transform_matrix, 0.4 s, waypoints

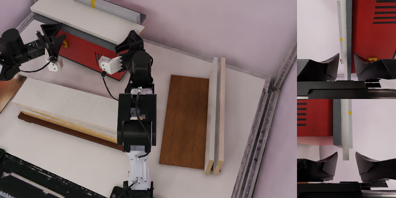R 470 -118 241, 72 69 0, 0 0 100, 58. L 439 141 234, 75 -66 -2, -2 1 -100, 46. Camera -309 -439 1073, 55 18 -82, 31 -95 0
right matrix: -0.692 -0.004 0.722 0.470 0.722 0.000 0.692 -0.118 -0.003 1.000 0.003 0.241; gripper: 0.058
left matrix: -0.658 -0.019 0.752 0.439 -0.753 0.011 -0.658 0.141 0.004 -1.000 -0.022 0.234; gripper: 0.046

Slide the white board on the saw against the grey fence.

right matrix: -0.693 0.000 0.721 0.469 0.721 -0.001 0.693 -0.118 0.001 1.000 0.001 0.239
left matrix: -0.664 -0.004 0.748 0.438 -0.748 0.007 -0.664 0.140 -0.002 -1.000 -0.007 0.237; gripper: 0.047
